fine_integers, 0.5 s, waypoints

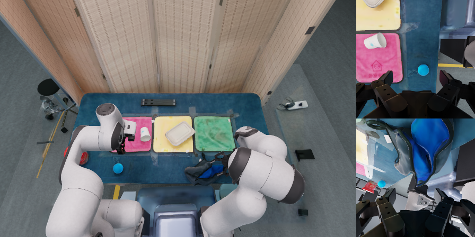R 257 -253 127, -23 78 -59, -82 -48 -31, 70. L 332 244 309, 0 0 -100, -100 0 0, 85. Camera -93 -24 1251, 53 -1 -85, -1 -100 1
25672,-25300,12650,-20930,9997,7942,6983,33174,24367,30879,-22182,22177,-32,8494

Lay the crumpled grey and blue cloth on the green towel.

22229,-19182,7218,-21168,9526,8127,7000,33174,24367,30879,-22182,22177,-32,8493
